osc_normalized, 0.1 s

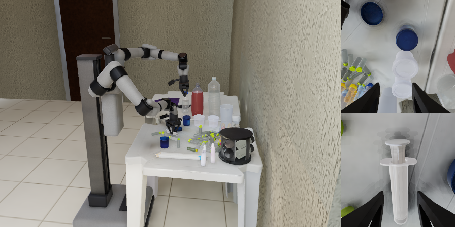R 360 102 19, -1 -1 -100, 58 81 -1, 39. L 427 253 241, 9 0 -100, 0 100 0, 37. Camera 515 -1759 832, -9 94 -34, 100 9 0

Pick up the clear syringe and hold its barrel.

[0.004, 0.000, -0.013, 0.000, 0.000, 0.000, 0.19, 0.000, 0.000, 0.000, 0.000, 0.000, 0.000, 0.20]
